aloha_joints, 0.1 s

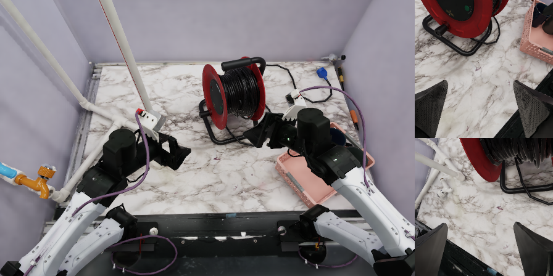R joints 30 51 52 -25 -6 32, 243 -118 266, 72 56 -41, 31 -79 -52, 86. L joints -32 40 44 -20 12 -13, 208 125 265, 68 -68 -28, -63 -73 27, 86. Camera -156 44 958, 48 -1 -88, -2 -100 1
[-0.566, 0.693, 0.761, -0.351, 0.217, -0.230, 1.00, 0.522, 0.892, 0.913, -0.442, -0.112, 0.555, 1.00]

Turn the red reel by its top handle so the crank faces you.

[-0.585, 0.872, 0.912, -0.232, 0.233, -0.167, 0.92, 0.522, 0.892, 0.913, -0.442, -0.112, 0.555, 1.00]
